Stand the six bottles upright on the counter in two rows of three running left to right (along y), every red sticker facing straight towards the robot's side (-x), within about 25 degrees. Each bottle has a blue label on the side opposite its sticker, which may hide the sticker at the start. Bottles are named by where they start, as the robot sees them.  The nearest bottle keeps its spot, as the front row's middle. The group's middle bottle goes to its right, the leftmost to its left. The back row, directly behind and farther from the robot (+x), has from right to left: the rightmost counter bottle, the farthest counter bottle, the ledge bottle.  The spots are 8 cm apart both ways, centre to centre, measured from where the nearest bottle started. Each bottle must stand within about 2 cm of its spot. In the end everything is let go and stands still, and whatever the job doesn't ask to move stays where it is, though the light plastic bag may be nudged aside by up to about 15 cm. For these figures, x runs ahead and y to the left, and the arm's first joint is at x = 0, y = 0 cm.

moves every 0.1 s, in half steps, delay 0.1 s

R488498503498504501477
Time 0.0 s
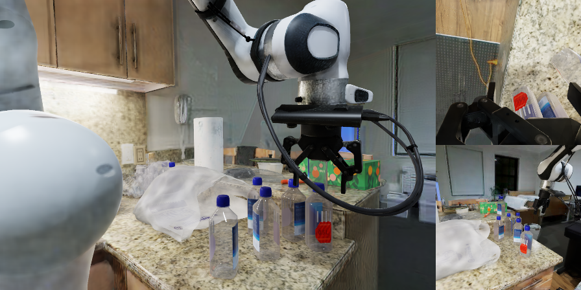C502 R551531373504599514418495558084e456426300

R474494507497508502477
R446488515494512501479
R420482519492516503488
R420478515491514501500
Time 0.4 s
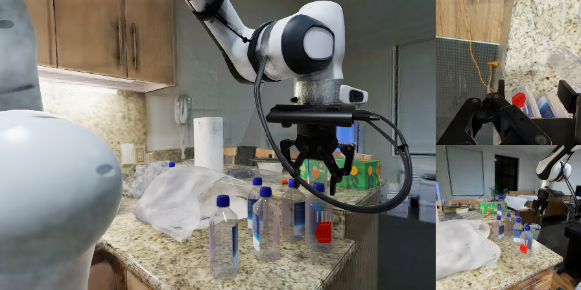C502 R547531376503599512421495561061e454426299

R409476509491514501500
R404476505491514501500
R402476505492516503500
R397480505492516503500
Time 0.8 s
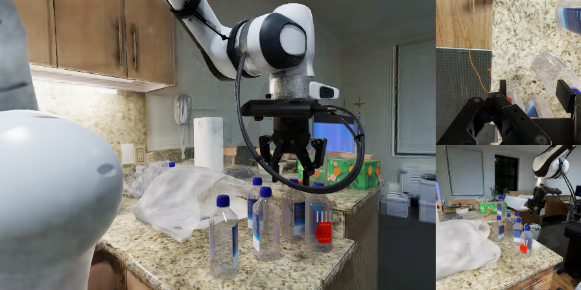C502 R535528381502600508426496567061e450426297

R397484505491516501500
R399490504493516500500
R397494505493516500500
R403498504493516500500
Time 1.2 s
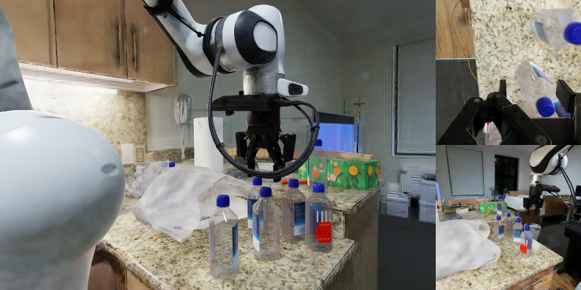C502 R521526385501600505431497572061e445427294

R411500501494516501500
R432500497494512501500
R443504495497510502500
R452506495498510504500
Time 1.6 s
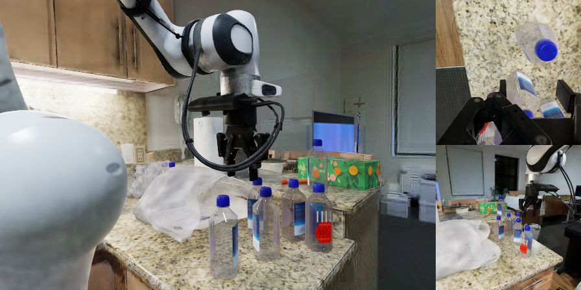C502 R511526387502600502435500576061e442427292

R455508495498510504500
R456508494498508504500
R459506495499508503500
R464504494499506503500
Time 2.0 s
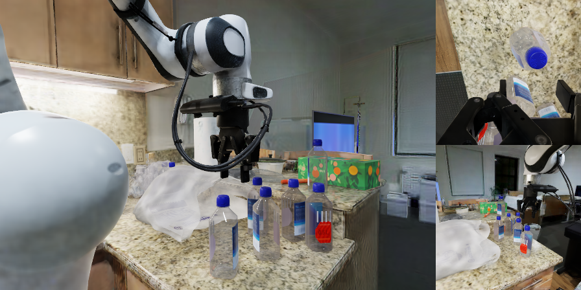C502 R507527388501600500437501578061e442428292

R465506493499506503500
R465506493
R465508493
R470506493
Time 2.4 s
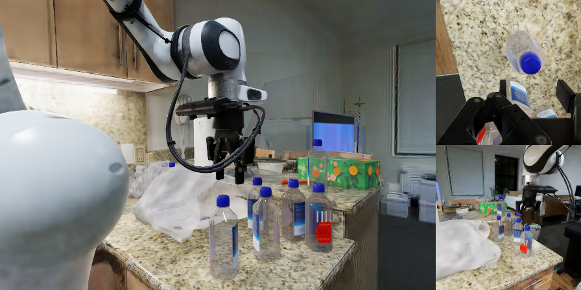C502 R505528388501600499438501578061e442428292

R476502491
R480500491
R483500492
R483500492
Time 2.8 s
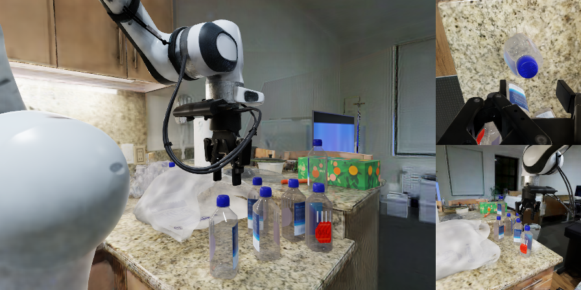C502 R504529388501600499438501578061e441428292

R483500492
R486498492
R491498494
R495498496
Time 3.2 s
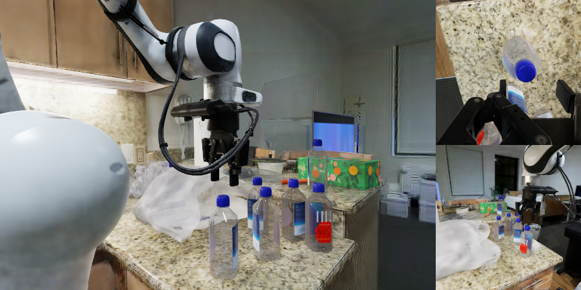C502 R502529388500600500439500579061e440428290

hold
hold
hold
hold
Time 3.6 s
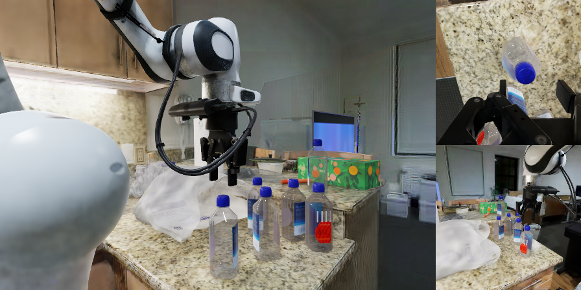C502 R501529387500600500439500579061e440428290

hold
R502522499
R501544497
R502562499
R505568504
R505562508
R507550512
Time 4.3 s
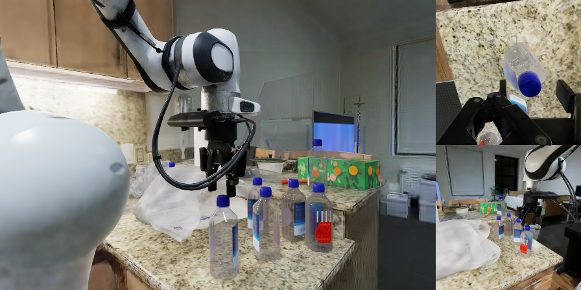C502 R500537385499600498439501579061e441428291

R507540512
R508526514
R508516514
R508510514503500498460
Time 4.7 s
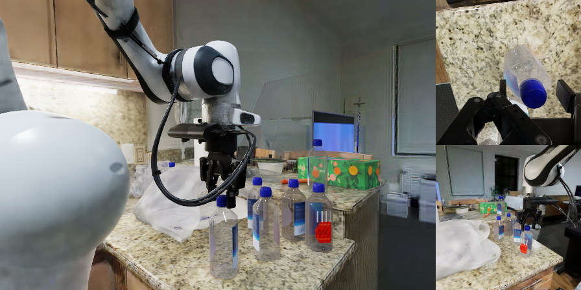C502 R500541385499600498439501579061e442427293

R507506512503500498460
R507506512503500498460
R506506510503500498460
R504506507502500499460
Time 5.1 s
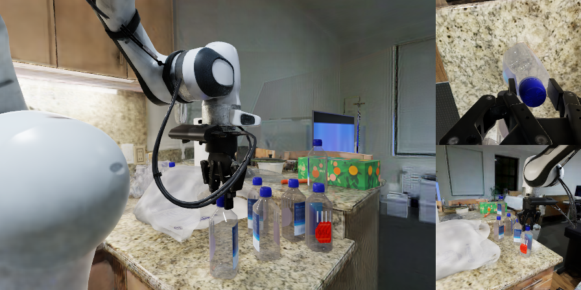C502 R501541386500600499439500579032e443427294

R504504502502500499467
R502504499500500500468
R502504499500500500468
R501504497500500500468
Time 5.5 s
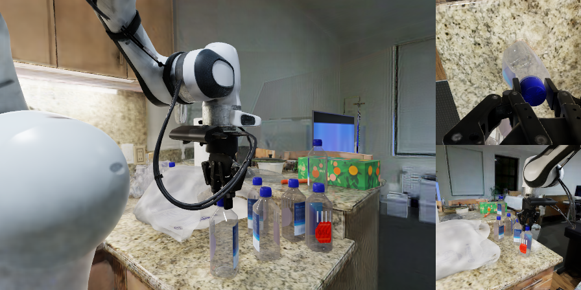C502 R501541387500600500439500579031e443427294

R501504497
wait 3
R499492498
R499482498
R499474498
R499466498
R499466498
R499466498
R498468497
R497470495
R496474493
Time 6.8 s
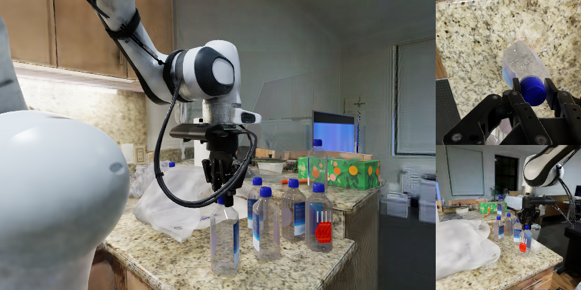C502 R502539388501600501439500579031e442427293

R497484495
R499492494
R500500496
R501504497
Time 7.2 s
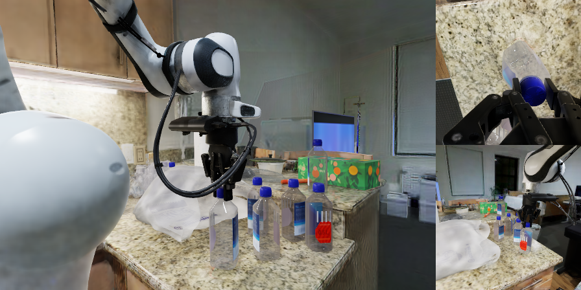C502 R501536387500600500439500579031e441428292

R500504500
R501504502
R501504502
R501504502
R501504502
R501504502
R501504502
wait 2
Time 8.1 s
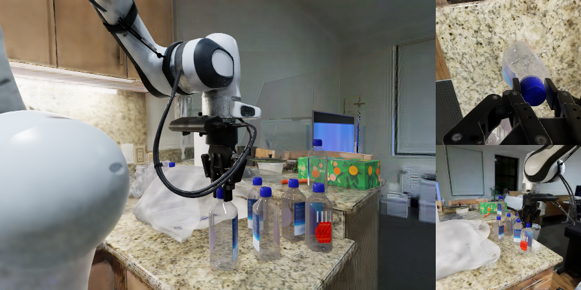C502 R501537387500600500439500580031e441428292

hold
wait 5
R501500502500478500490
R501500502500458500490
R501500502500426500490
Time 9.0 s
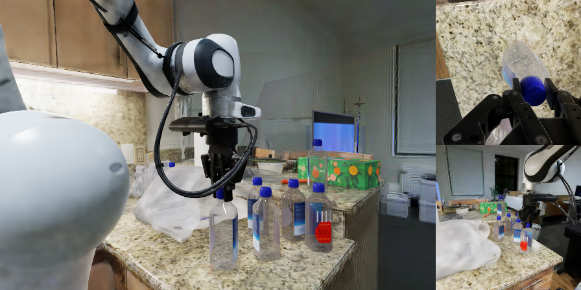C502 R501537387500600500434500575031e442428292

R501500502500404500490
R504502500500390500490
R505502497499384498490
R505502497499380498490
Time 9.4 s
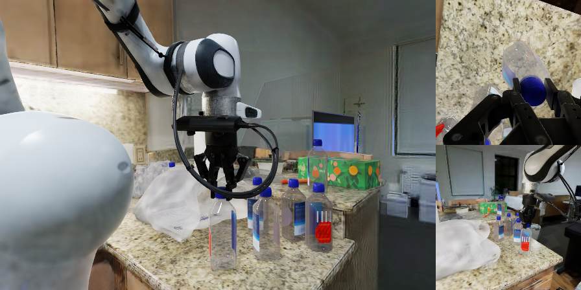C502 R501537387499600501406499534031e444427291

R505500497499380498490
R504508495499406498490
R505514492499436498490
R505518492498458497490
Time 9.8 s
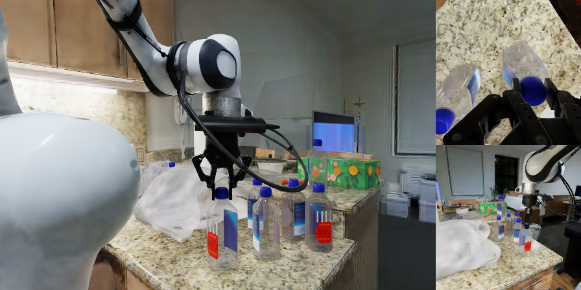C502 R501537387499600501401499485031e447427290

R505518492498472497490
R505520492498482497490
R506524494501488497490
R506524494501490497490
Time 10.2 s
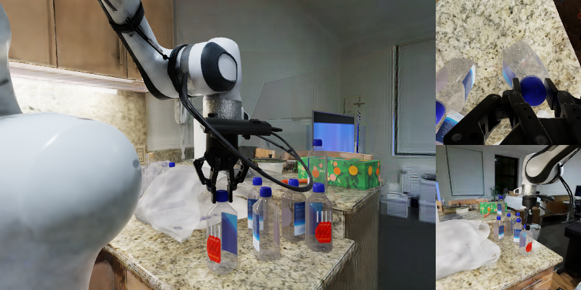C502 R501539387499600499403499475031e448427291

R506520494501492497490
R503514493501494497490
R502510496
R502508496
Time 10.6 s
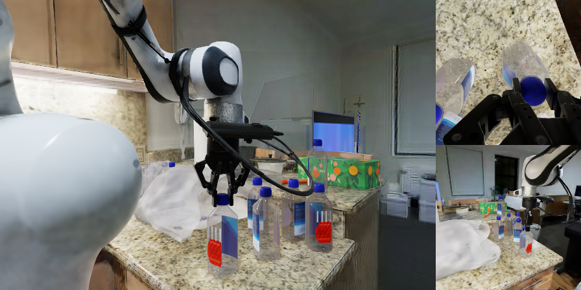C502 R501541387498600499404498473031e449427292

R502508496
R501508494
R501504494
R500502496
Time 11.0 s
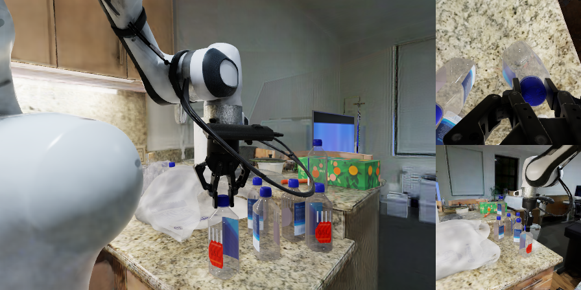C502 R501541387499600500404499472031e449427291

R500502496
R500502496
R500502496
R498502497
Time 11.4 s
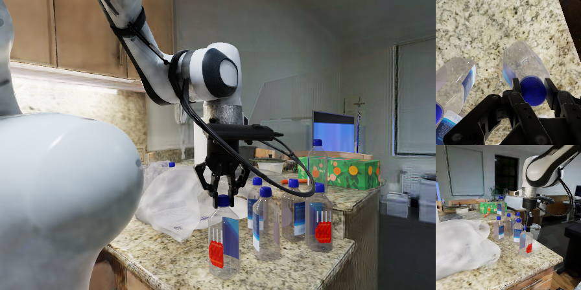C502 R501541386500600500404500472031e449427291

hold
hold
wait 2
R499502498500500500530
R499502498500500500530
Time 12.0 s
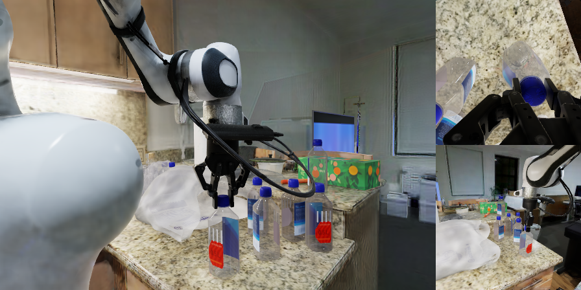C502 R501541386500600500404500472031e449427290

R499502498500500500530
R501498502500500500524
R506492506502500499516
R507490507502502499507
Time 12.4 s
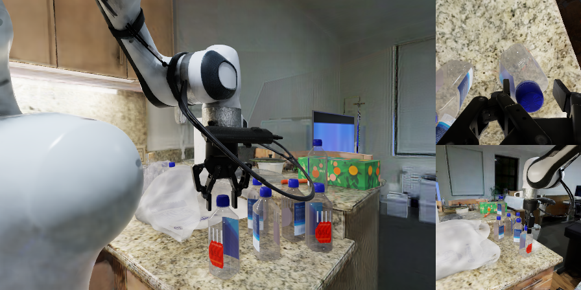C502 R501543385499600499404499471062e449427290

R506490506
R505490504
R505492504
R504494502
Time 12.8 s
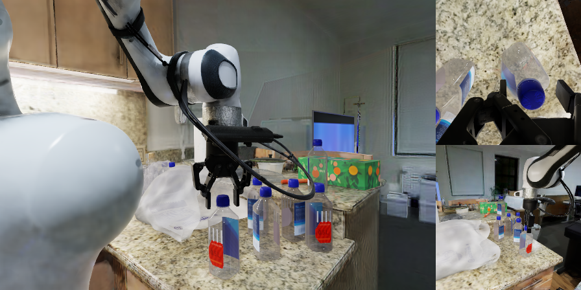C502 R501542386500600500404500472061e449427290

hold
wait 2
R496486498498496501500
R496470498498490501500
R504432502498484501500
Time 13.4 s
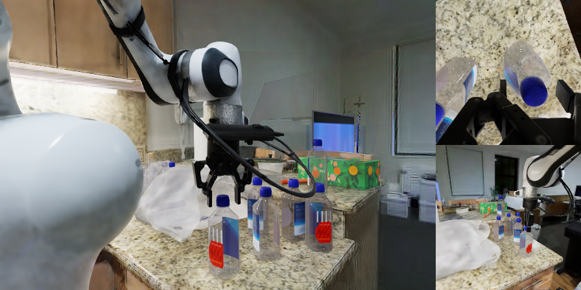C502 R502541387500600501404500472061e449427290

R510400505498476501500
R533412522498476501500
R553440536498476501500
R568472545497476502500
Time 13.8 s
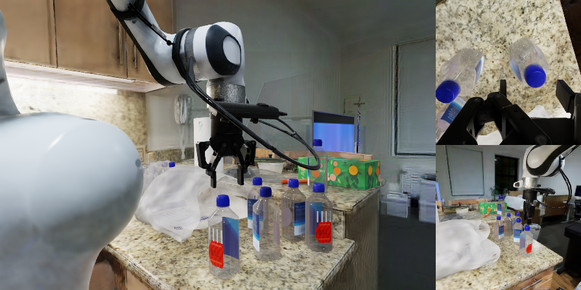C502 R506527389501600502407502463061e449427289

R554498537495482503500
R558510544492482503500
R559514550492480503500
R563512553495480503500
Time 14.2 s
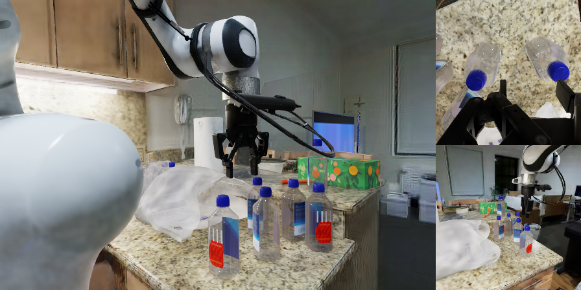C502 R515526393501600502410502457061e453427295

R553510547495482503500
R546514544495486503500
R535516542498486504500
R526516538498488504500
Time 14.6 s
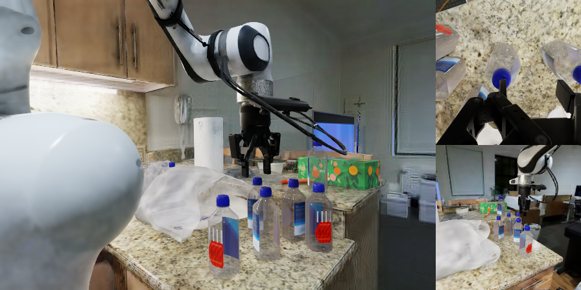C502 R524527398502600500413502452061e457426304

R519516535499488506500
R516514533500490504500
R509514530501492506500
R505514527501494506500
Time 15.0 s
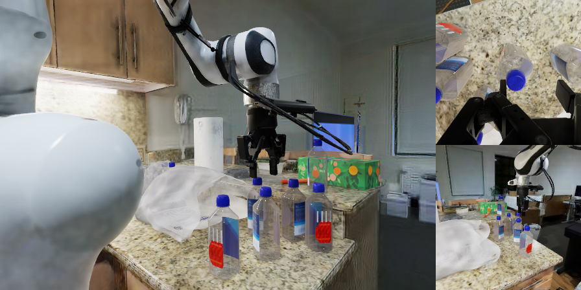C502 R529528400503600499414502449061e459426309

R504516528501494506500
R504516528501494506500
R501516528501494506500
R497514525503494505500
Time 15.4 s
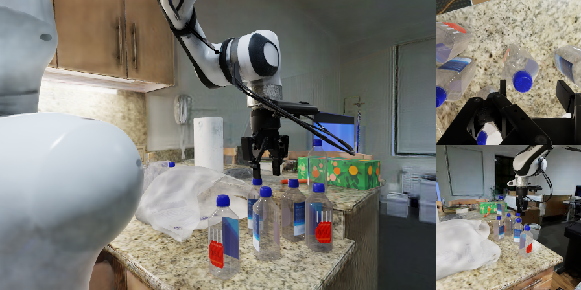C502 R531529402503600498415501448061e460427311

R495512522503496505500
R492510521504496507500
R491510520504496507500
R491510520504496507500
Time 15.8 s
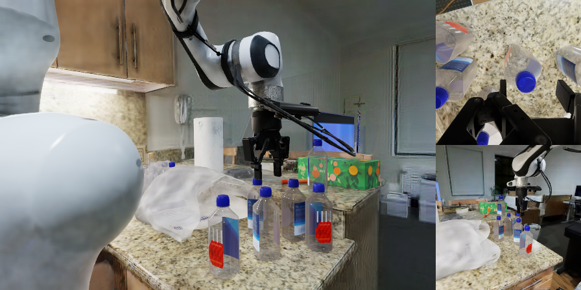C502 R531529402502600498415501448061e461427312

R490510518503496505500
R492510517
R496508512
R498504508
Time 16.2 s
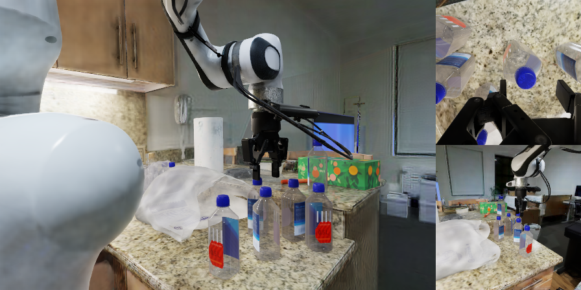C502 R530530404500600499416500446061e461427313

R502502503
hold
hold
hold
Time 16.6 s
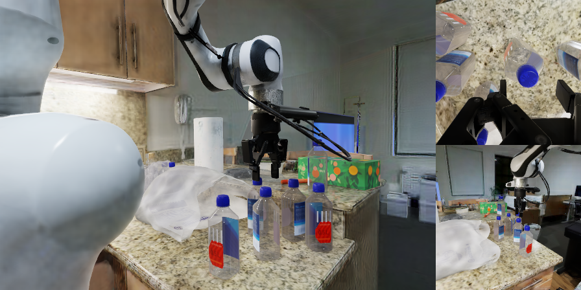C502 R530531405500600500416500446061e462427314

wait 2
R497514499
R498530501
R497552499
R496568498
R497558495
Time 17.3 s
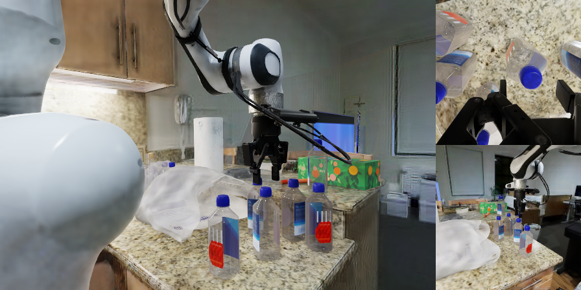C502 R530535405500600500416500446061e462428316

R496546493
R496534493
R496522493
R494514494
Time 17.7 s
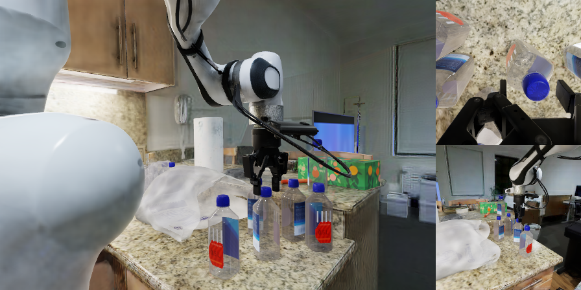C502 R531541405500600499416500446061e463428318

R494508494501500502460
R494506494501500502460
R496506493500500500460
R496506493500500500460
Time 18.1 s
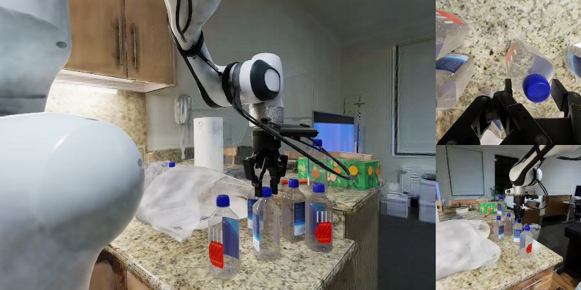C502 R530541405500600500416500446041e463428319

R496506493500500500460
R497504495500500500467
R497504495500500500468
R497504495500500500468
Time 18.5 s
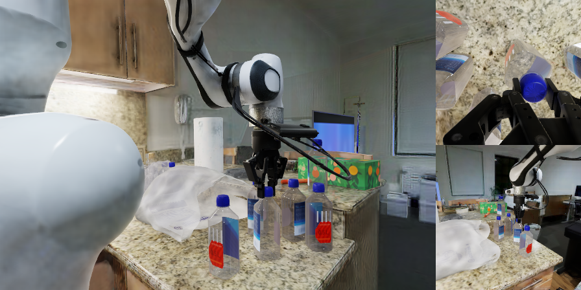C502 R530541405500600500416500446031e463428318

R497504495
R497504495
R497504495
R498504497
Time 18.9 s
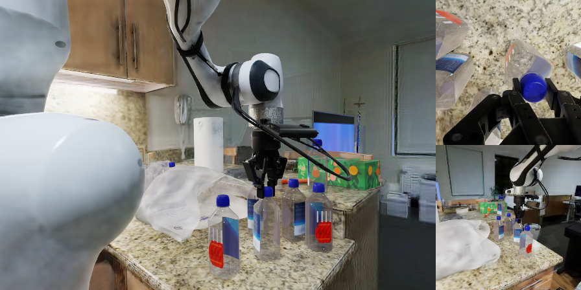C502 R530541405500600500416500446031e463428318

R500486496
R500470496
R500456496
R500442496
R500446496
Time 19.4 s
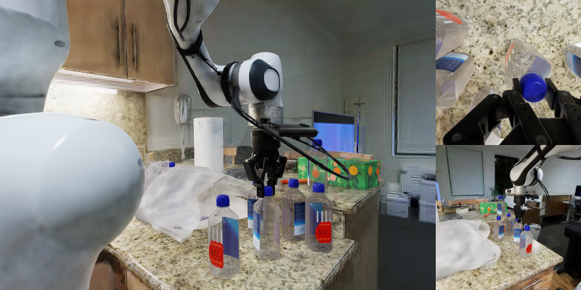C502 R530540405500600501416501446031e463428317

R501454497
R503464498
R503472498
R504478500
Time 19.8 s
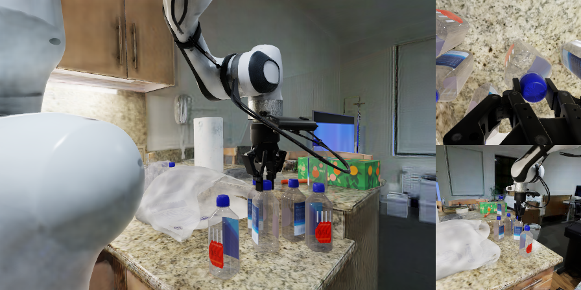C502 R529536405500600501416500446031e462427315

R504486500
R503494498
hold
hold
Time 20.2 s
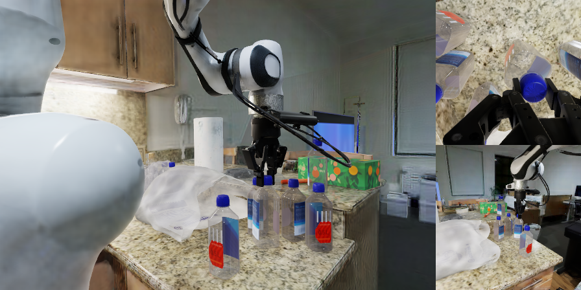C502 R530533405500600500416500446031e462427315

hold
hold
hold
hold
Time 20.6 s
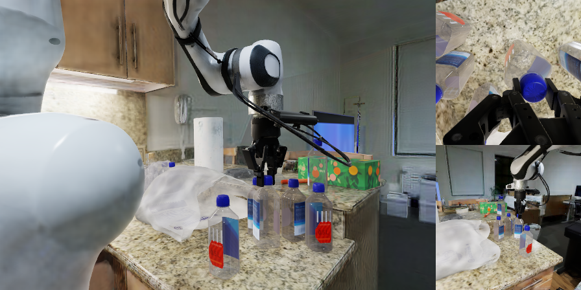C502 R530533405500600500416500446031e462427315

hold
hold
hold
hold
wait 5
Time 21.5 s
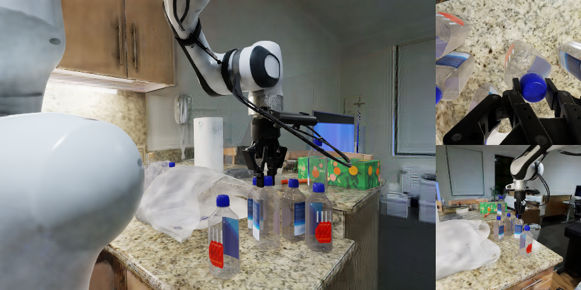C502 R530534404500600499416500446031e462427315

R501500502500528500490
R501500502500556500490
R501500502500596500490
R501500502502624499490
R499500503502644499490
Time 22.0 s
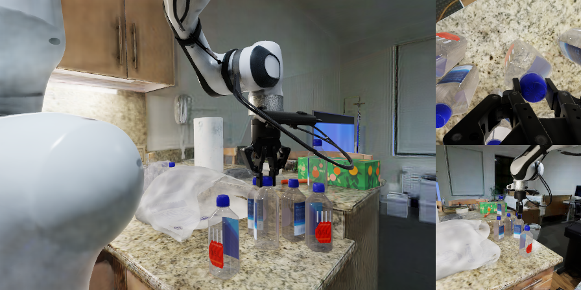C502 R530534404500600499401500483031e462427315

R499500503502646499490
R499500503503610501490
R499500503503614501490
R499500503503626501490
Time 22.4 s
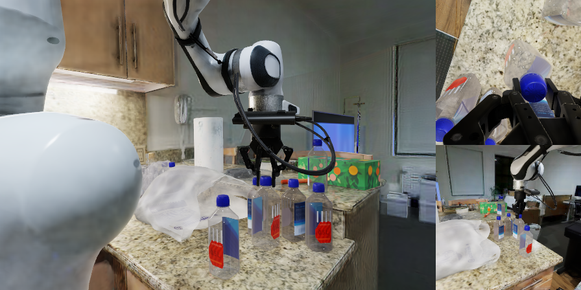C502 R530534404500600498411501546031e462427315

R502502492504616500490
R504504481504594500490
R511506453504574500490
R514506428504562500490
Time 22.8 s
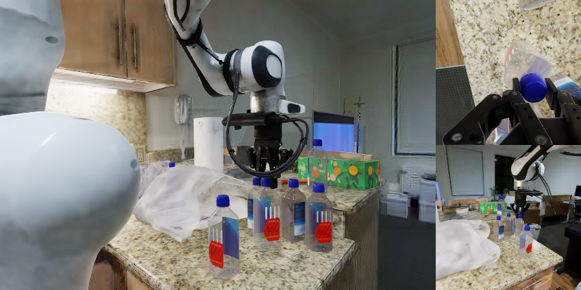C502 R531535402499600498446502584031e461427314

R510502433504544500490
R505498421505540497490
R499498416505538497490
R495500416505536497490
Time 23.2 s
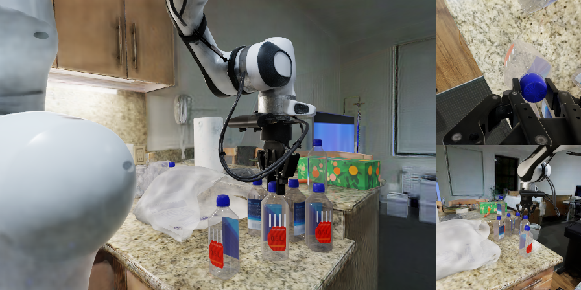C502 R534536391499600497467503594031e459427309

R477500413508538497490
R459502415508540497490
R455502427507536496490
R441500447507536496490
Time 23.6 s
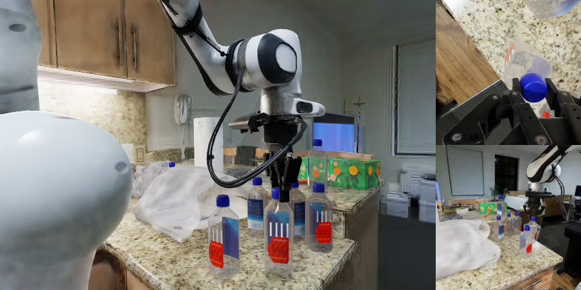C502 R531537379498600497486503599031e455426301

R437498466507536496490
R438498480507534496490
R452498487505526497490
R462504493505522497490
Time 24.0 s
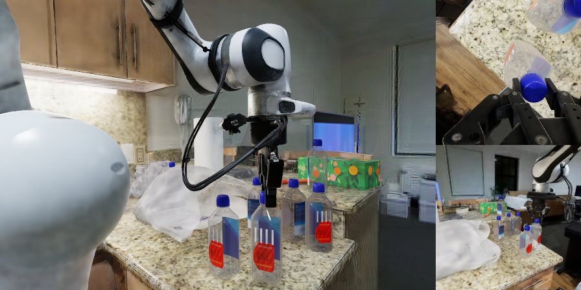C502 R523537375499600498503502600031e449427294

R472510496505518497490
R476512499505516497490
R478512499506516499490
R482510502506512499490
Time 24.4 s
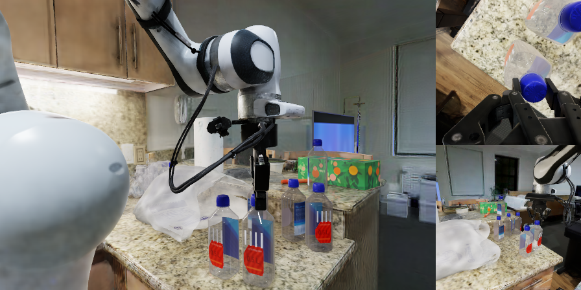C502 R519539374499600497512503599031e447427292

R487510501506510499490
R490512504506506499490
R492514503506506499490
R495510503506504499490
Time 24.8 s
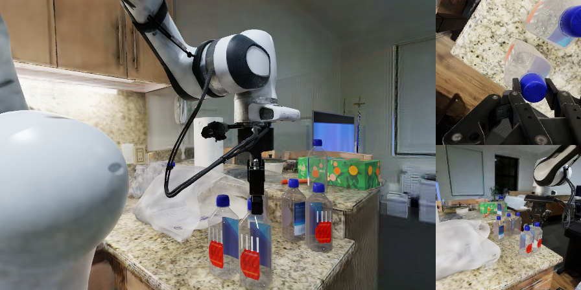C502 R518540374500600498515502599031e446427292

R497506502504504500490
R498502504
R498502504
R498502504
